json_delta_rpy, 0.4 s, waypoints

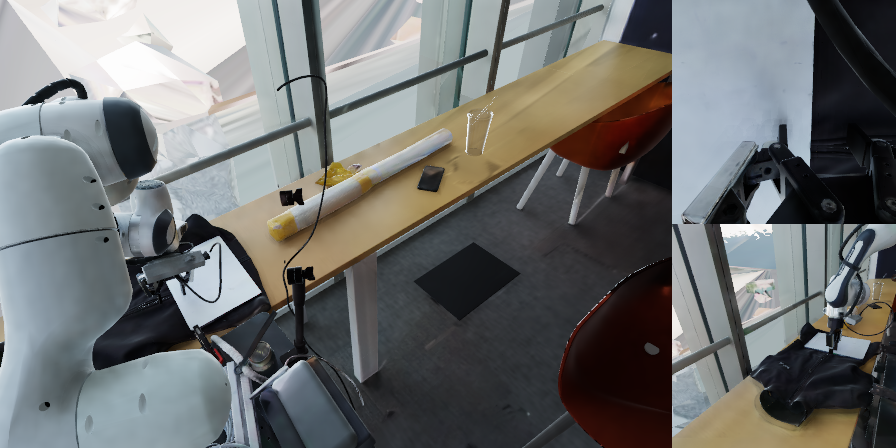R 562 -99 35, -2 19 -98, -1 98 19, 57. Camera -299 -121 863, 65 -39 -66, -57 -82 -7

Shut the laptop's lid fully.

{"arm": {"position": {"x": 9.1, "y": -3.8, "z": 92.8}, "rotation": {"roll": -0.5, "pitch": -1.1, "yaw": 0.0}, "grip": 1.00}}
